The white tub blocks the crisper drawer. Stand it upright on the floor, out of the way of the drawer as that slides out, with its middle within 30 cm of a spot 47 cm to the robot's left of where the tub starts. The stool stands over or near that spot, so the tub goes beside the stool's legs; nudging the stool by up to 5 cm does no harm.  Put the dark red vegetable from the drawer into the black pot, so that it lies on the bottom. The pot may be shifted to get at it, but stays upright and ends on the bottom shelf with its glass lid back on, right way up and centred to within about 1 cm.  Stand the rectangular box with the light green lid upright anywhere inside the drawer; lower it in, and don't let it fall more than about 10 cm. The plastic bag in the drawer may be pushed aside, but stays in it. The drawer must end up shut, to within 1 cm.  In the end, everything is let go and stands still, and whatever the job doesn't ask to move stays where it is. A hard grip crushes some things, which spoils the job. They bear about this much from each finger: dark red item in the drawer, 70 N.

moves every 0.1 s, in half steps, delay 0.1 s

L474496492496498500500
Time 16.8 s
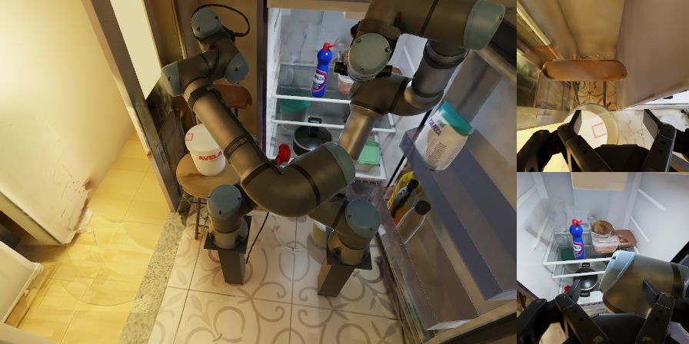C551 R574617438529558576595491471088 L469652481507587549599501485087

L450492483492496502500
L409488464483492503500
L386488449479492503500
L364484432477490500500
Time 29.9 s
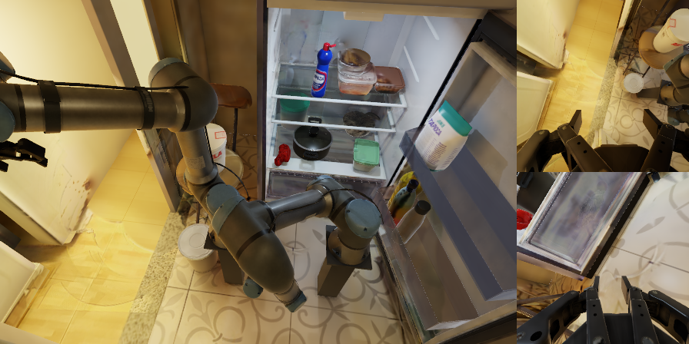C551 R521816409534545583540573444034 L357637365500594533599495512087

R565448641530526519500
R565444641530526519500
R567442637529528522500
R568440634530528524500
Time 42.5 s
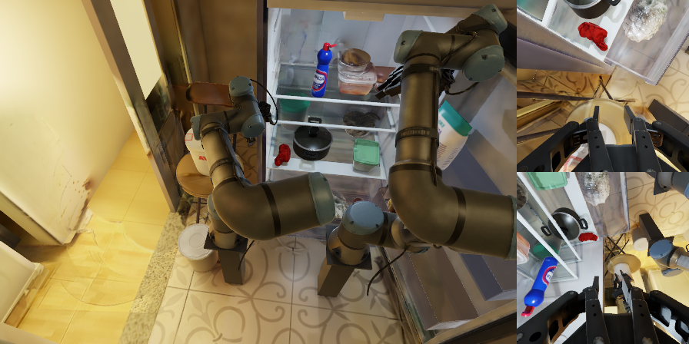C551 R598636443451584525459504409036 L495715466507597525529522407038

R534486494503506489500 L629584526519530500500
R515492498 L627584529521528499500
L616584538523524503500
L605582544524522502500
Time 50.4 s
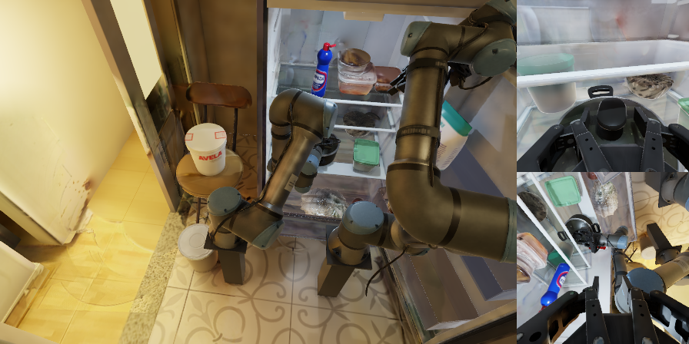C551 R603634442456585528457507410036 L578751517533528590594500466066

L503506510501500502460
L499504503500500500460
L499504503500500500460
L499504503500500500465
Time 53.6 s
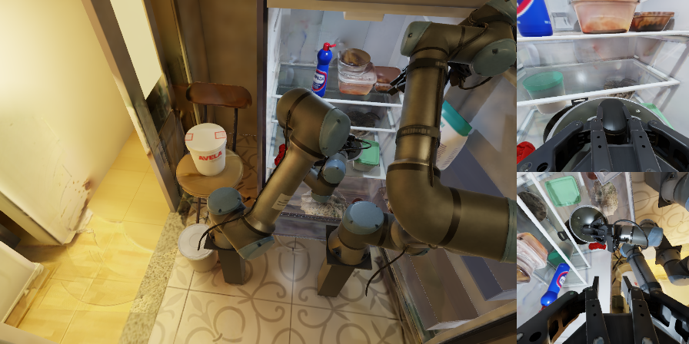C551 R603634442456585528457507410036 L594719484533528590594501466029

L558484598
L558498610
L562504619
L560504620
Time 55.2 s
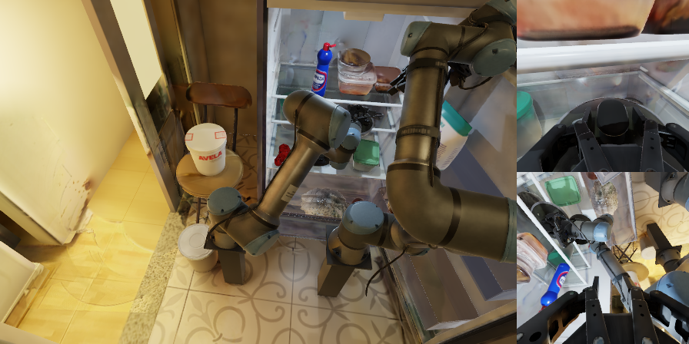C551 R603634442456585528457507410036 L616723526533528590594501466066

hold
hold
hold
L492494475
L482486450
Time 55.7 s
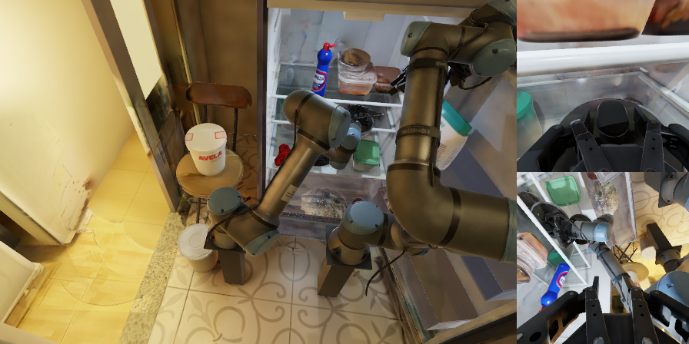C551 R603634442456585528457507410036 L615722525533528590594501466066

L474474425
L472470421
L478486436495496491500
L486504453489492486500
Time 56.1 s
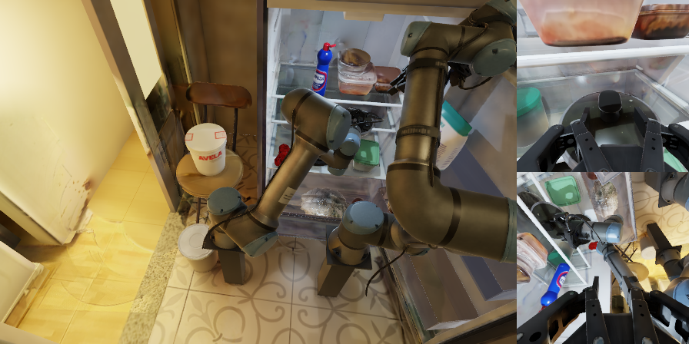C551 R603634442456585528457507410036 L611719512533528590594500466066

L489536451477482469500
L487554435470476457500
L488574426462468448500
L491582426460468445500
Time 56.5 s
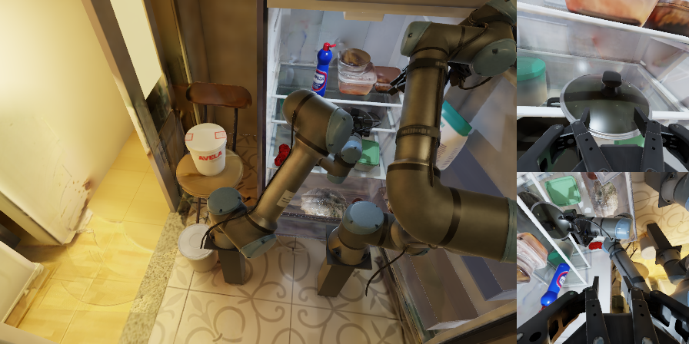C551 R603634442456585528457507410036 L609728501528537589594472482066

L499590428458466446522
L501596432460466445522
L506600431459464447521
L506602431458462446508
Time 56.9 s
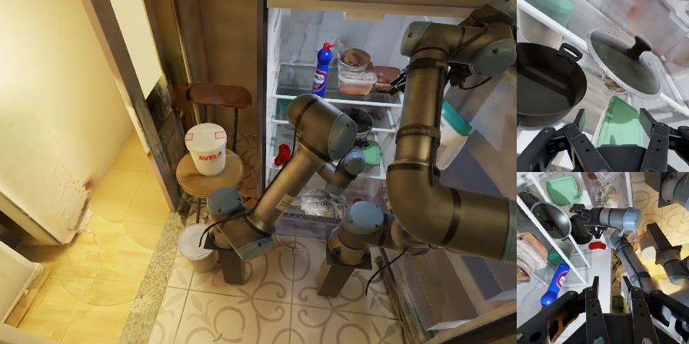C551 R603634442456585528457507410036 L609746488524550583579440513088

L509600429458460448500
L511602428458460448500
L513604427456458449500
L515608428454454450500
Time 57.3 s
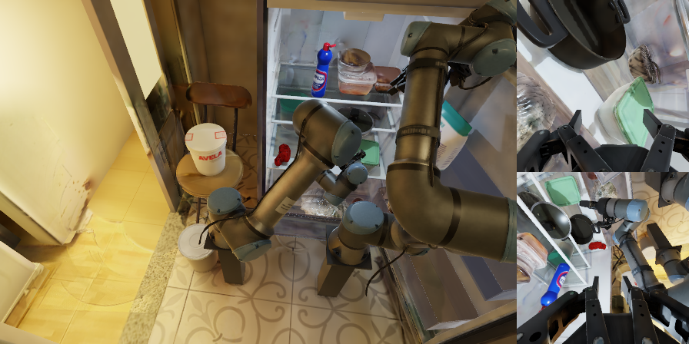C551 R603634442456585528457507410036 L611764476523564573548427549087

L520612432453452451500
L526614434451450452500
L529614443449448453500
L533614450448446456500
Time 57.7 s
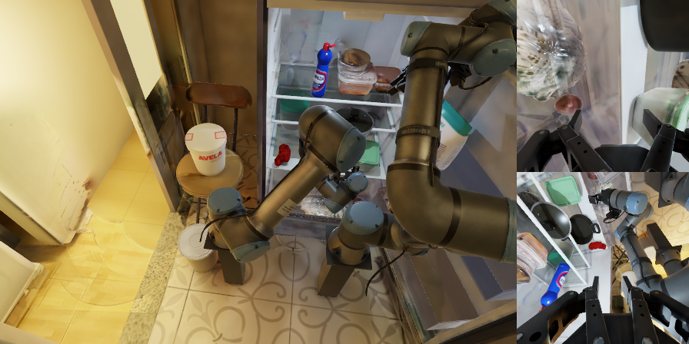C551 R603634442456585528457507410036 L615785463524578558506439579087

L536612471449444461500
L537612487450444462500
L539608503448442463500
L539606507446442464500
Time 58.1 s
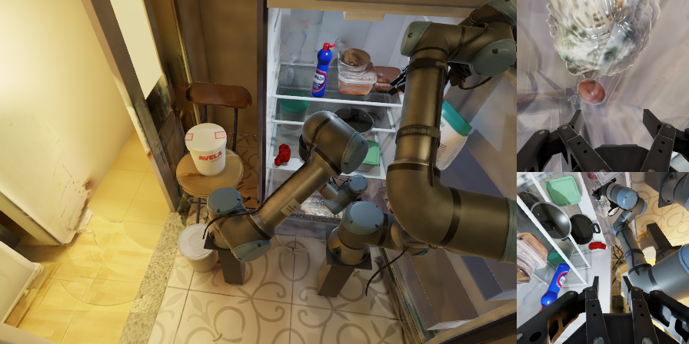C551 R603634442456585528457507410036 L622806460527588540463471589087

L538598512448442468500
L536592514450446471500
L527570510463458480500
L520550507472470484500
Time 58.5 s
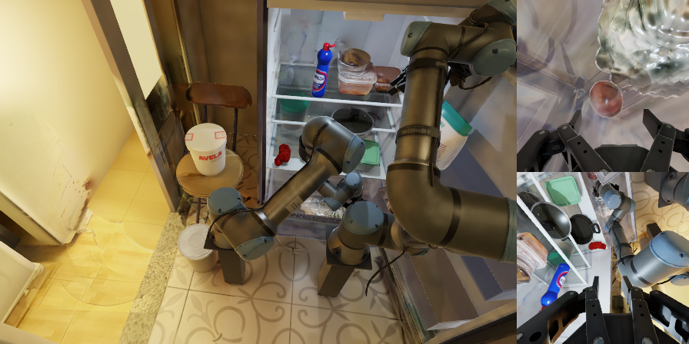C551 R603634442456585528457507410036 L628822462534592521433507574087

L509522504489486493500
L504510502495494496500
hold
hold
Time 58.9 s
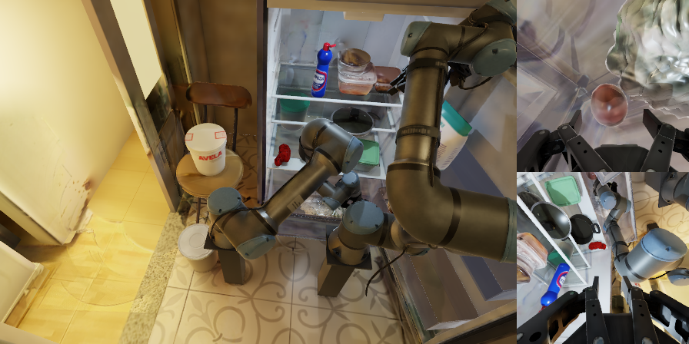C551 R603634442456585528457507410036 L629825462535592519429513569087

hold
L508518505
L515536510
L522552513501500502500
L521552511
L517544509
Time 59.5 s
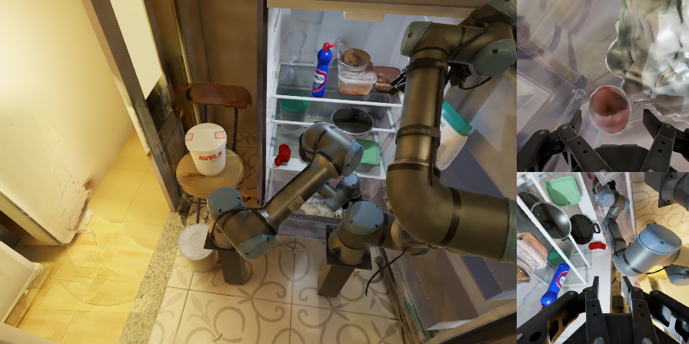C551 R603634442456585528457507410036 L633833464535592519429513569087

L511534507
L507520503500500500460
L503510501500500500460
L500502500500500500460
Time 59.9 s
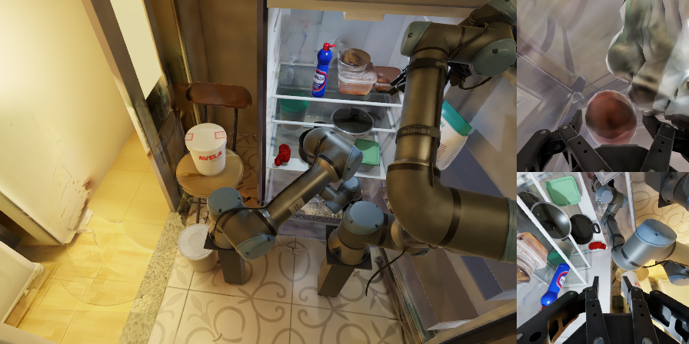C551 R603634442456585528457507410036 L634837465535592519429513569071

L500502500500500500460
L500502500500500500460
L500502500500500500460
L500500500500500500460
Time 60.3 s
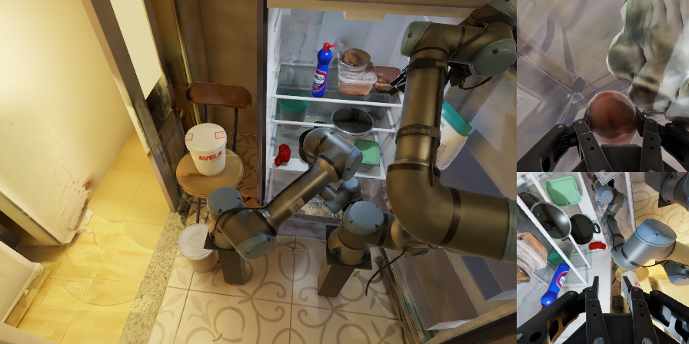C551 R603634442456585528457507410036 L634837465535592519429513569061

hold
L479496501499498503490
L459490501499496505490
L425490503495490512490
L411492507494484517490
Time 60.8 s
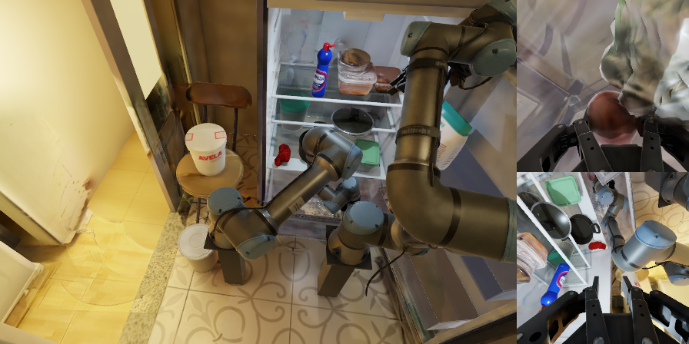C551 R603634442456585528457507410036 L628837465531593519427511567061

L399494506493480520490
L396496506492480521490
L398496505491480520490
L401496505491482520490
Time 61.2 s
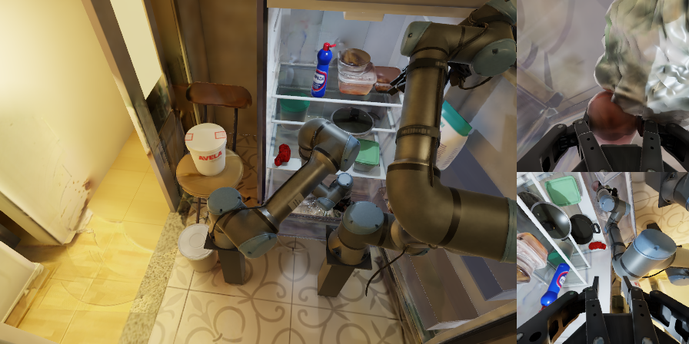C551 R603634442456585528457507410036 L609836466517597517418504557061

L422482502495486515490
L440468501497490511490
L467434499499494505490
L477412497
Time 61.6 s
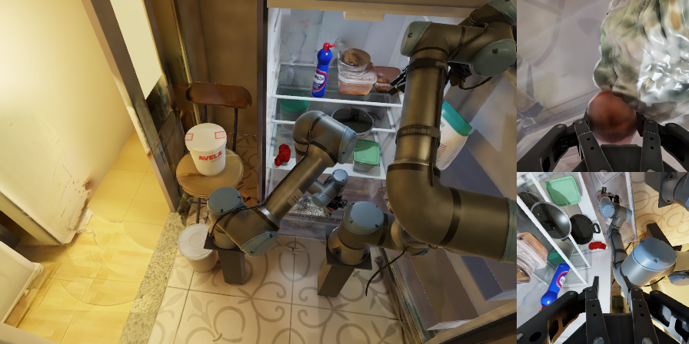C551 R603634442456585528457507410036 L597832465508599514414499551061

L489414497
L492432498
L497464502
L499482503
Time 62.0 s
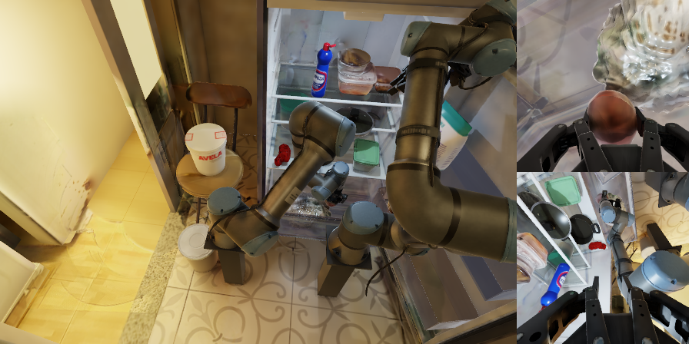C551 R603634442456585528457507410036 L595819464507599514414499551061

L501496502
L501496502
L501496502
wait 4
L499476494505500497490
L495452487509502492490
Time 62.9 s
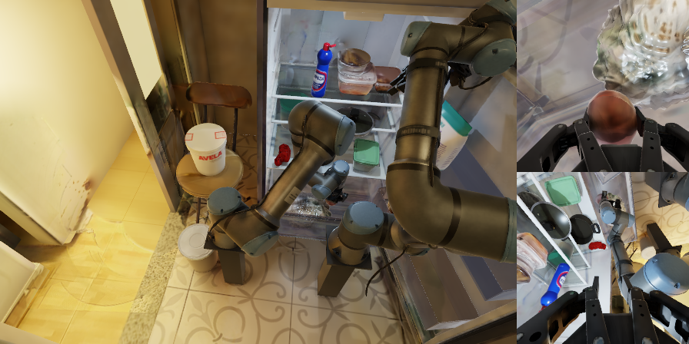C551 R603634442456585528457507410036 L595818464508599515414499551061

L494408482516502488490
L494384485521502485490
L497364490525500483490
L497364495522500482490
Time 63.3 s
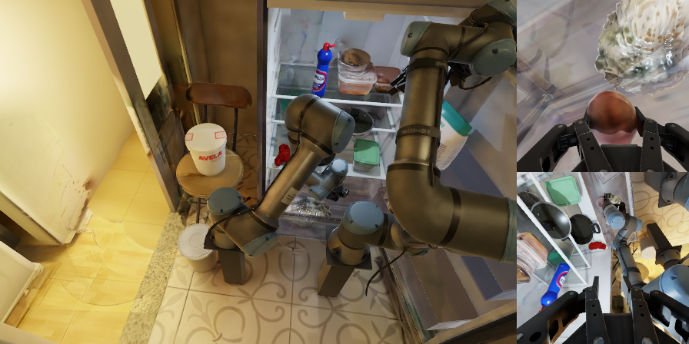C551 R603634442456585528457507410036 L594798462517595527414500552061

L500374512519496484490
L502388527516496488490
L503392552513490490490
L502386566511490491490
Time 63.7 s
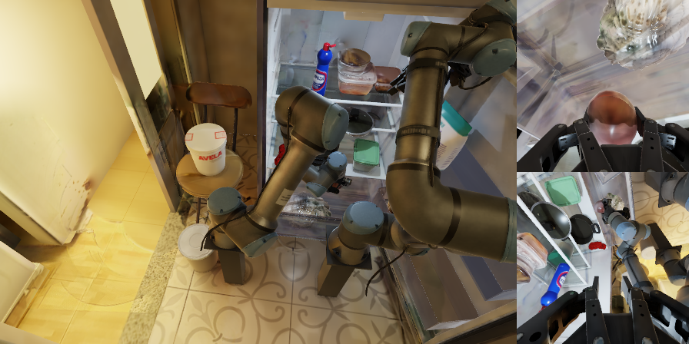C551 R603634442456585528457507410036 L594776466524590538413502550061

L496388586508486493490
L488396598507486496490
L476418605503484501490
L471434601499484503490
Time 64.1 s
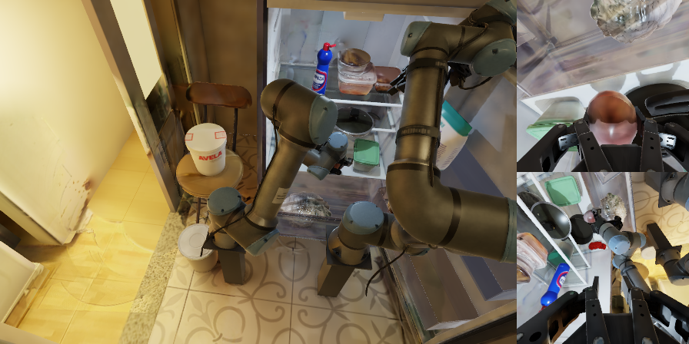C551 R603634442456585528457507410036 L592757483523587544409503542061

L459468599494484506490
L452488599491484505490
L442522590488484507490
L440544580486486508490
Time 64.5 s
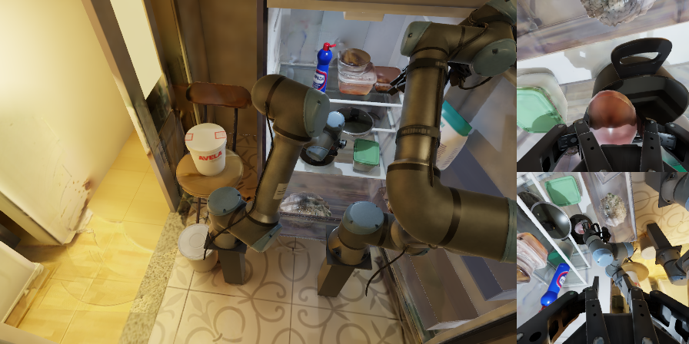C551 R603634442456585528457507410036 L583753501515590542405501532061

L450550557488488507490
L462544541489492504490
L484548528494496501490
L496560525
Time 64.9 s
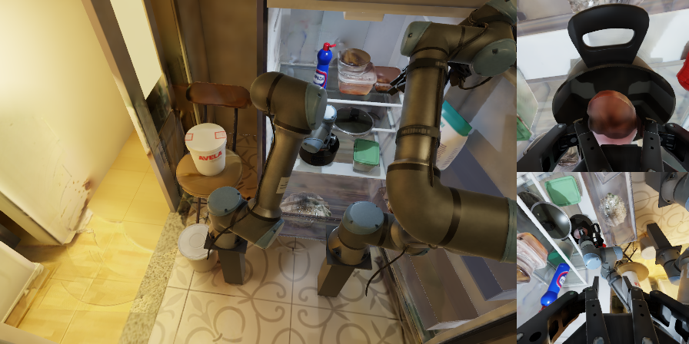C551 R603634442456585528457507410036 L575762510510593536403500526060

L509566523
L507564524
L507552519
L504542514
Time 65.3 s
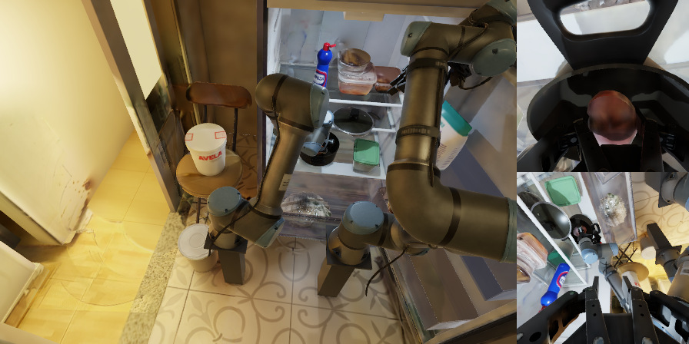C551 R603634442456585528457507410036 L577773514510593536403500526060

L504524507500500500521
L502514503500500500521
L500504500500500500521
L500504500498500501515
